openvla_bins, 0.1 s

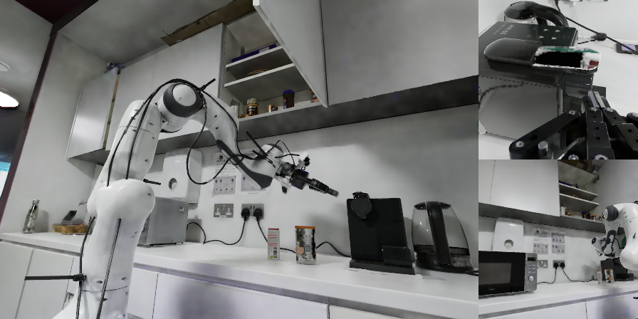R 362 128 874, 84 36 -40, -33 -25 -91, 0. Camera 131, 4 -96 27

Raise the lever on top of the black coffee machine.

128 128 128 128 128 128 1
